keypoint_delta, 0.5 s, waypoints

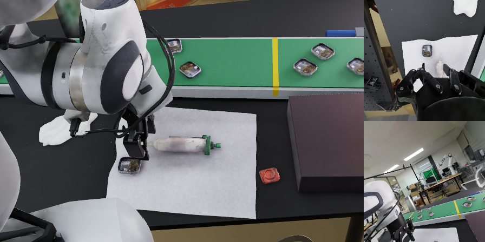R -144 688 528, 0 100 0, 15 0 99, 63. Camera 748, -8 76 64, 99 11 0

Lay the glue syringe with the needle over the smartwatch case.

R561510520498500494498500504
